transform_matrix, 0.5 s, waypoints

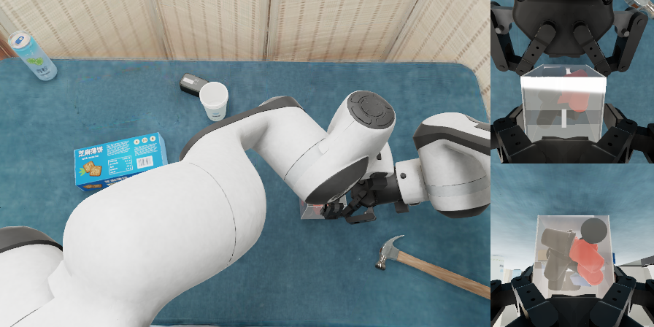R 498 -206 69, -6 86 -50, -100 -7 0, 76. L 493 -187 105, -5 1 -100, -100 -6 5, 85. Camera 245 -27 865, 38 2 -93, 4 -100 0
right matrix: 0.033 -0.998 -0.058 0.498 -0.503 -0.067 0.861 -0.206 -0.863 0.001 -0.504 0.069; gripper: 0.076
left matrix: 0.062 -0.997 -0.050 0.493 -0.998 -0.062 0.008 -0.187 -0.011 0.049 -0.999 0.105; gripper: 0.085

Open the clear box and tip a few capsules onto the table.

right matrix: 0.033 -0.998 -0.056 0.498 -0.500 -0.064 0.864 -0.206 -0.865 0.000 -0.501 0.070; gripper: 0.035
left matrix: 0.064 -0.992 -0.106 0.519 -0.998 -0.063 -0.007 -0.189 0.000 0.107 -0.994 0.139
